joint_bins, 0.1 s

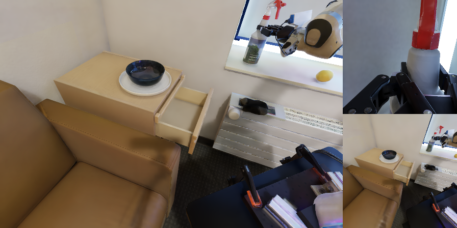R joints -53 55 24 -85 111 129 26, 778 -346 238, 98 20 -2, 20 -98 1, 45. Camera 58 423 487, 66 -27 -70, -33 -94 6

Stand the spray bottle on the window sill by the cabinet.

128 128 128 128 128 128 128 15
